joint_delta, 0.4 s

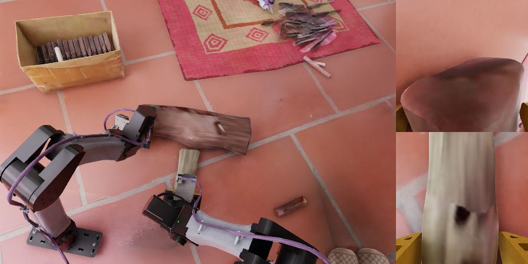R joints 73 105 52 -21 37 65, 195 -7 26, 64 3 -77, 5 -100 1, 61. L joints -24 104 47 10 -17 -108, 410 170 43, 72 1 -70, 70 1 72, 90. Camera 1 1 865, 45 -2 -89, 18 -98 11

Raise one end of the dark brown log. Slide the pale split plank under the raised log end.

R489463465497494490478 L528524627309551499460
